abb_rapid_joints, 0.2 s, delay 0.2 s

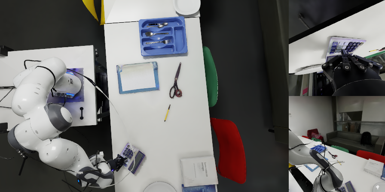R joints -63 43 -2 -105 75 139 -108, 368 -557 38, 66 3 -75, 23 94 25, 0. Camera 511 -181 1136, 1 6 -100, 100 -5 1
MoveAbsJ [-63.4,42.9,-1.6,-105.4,74.8,138.7,-108.0], vmax, fine, tool0;
g_MoveTo 0.3;

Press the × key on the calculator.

MoveAbsJ [-62.6,39.4,-2.0,-108.2,73.4,138.2,-105.6], vmax, fine, tool0;
g_MoveTo 0.0;
